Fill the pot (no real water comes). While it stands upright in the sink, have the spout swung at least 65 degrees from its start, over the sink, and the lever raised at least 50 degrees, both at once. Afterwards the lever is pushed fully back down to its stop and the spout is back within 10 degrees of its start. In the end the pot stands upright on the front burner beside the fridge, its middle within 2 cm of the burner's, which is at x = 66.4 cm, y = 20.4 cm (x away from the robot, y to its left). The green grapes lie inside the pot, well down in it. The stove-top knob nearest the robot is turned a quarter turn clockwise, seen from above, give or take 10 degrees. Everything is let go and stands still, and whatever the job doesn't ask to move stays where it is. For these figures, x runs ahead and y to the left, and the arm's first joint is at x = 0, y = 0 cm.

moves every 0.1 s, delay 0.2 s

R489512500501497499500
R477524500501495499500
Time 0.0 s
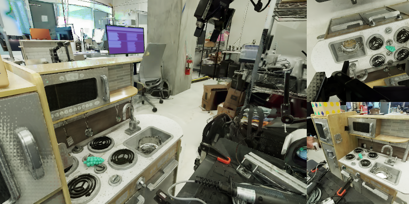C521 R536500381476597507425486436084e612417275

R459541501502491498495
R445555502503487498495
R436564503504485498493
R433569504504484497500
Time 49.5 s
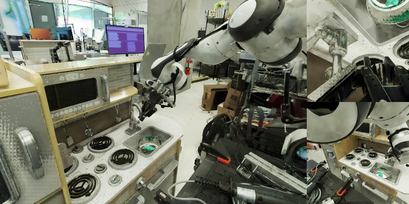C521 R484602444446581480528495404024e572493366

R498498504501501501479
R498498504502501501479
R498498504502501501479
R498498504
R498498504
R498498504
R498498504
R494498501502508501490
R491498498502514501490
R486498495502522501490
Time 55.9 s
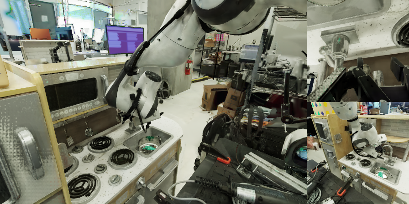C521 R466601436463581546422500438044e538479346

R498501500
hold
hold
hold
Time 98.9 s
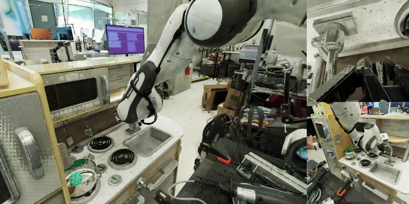C521 R458602444465581547420500440024e536487346

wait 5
R500500499500500500476
R500500500500500500476
R500500499500500500478
R500500499500500500478
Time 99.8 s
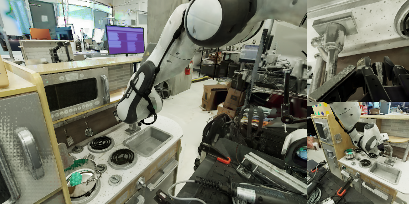C521 R458602444465581547420500440022e536487346

R500500499500500500478
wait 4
R502500498500497500490
R505500496500495500490
R508500495500492500490
R510500493500490500490
R511500494500491499490
R510500494500493499490
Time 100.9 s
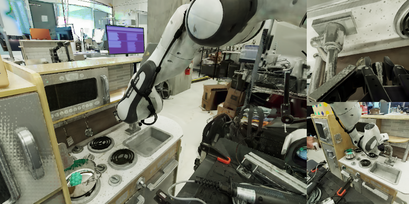C521 R458602444464581546421499439022e537487347

R509500495500495498490
R508500495500496498490
R507500496500498498490
R506500497
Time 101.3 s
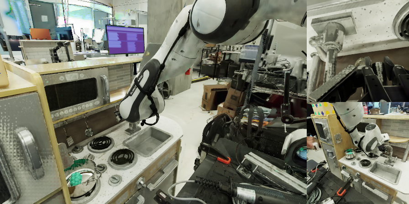C521 R459602443461581545424499435022e540486349

R506500497
R506500497
R506500497500499499523
R506500497500499499523
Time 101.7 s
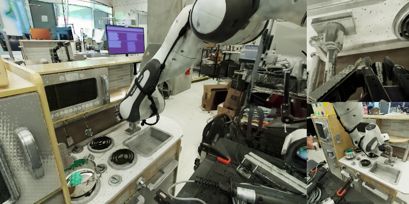C521 R459602443461581544424499435022e540486349

R505500497500500499522
R502496500500501500515
R498492502500501501507
R497491503
